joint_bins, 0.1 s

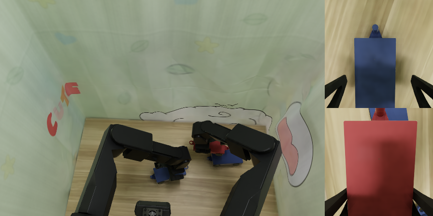R joints -80 28 117 -74 112 -30 -71, 460 -222 100, -3 -33 -94, -99 10 -1, 72. L joints 76 5 -122 79 -89 -17 79, 343 -37 72, -11 37 -92, 95 32 1, 99. Camera 10 -37 1319, 47 3 -88, 5 -100 -1

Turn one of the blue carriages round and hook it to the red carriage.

128 128 128 128 128 128 128 129 125 129 127 123 127 132 126 252
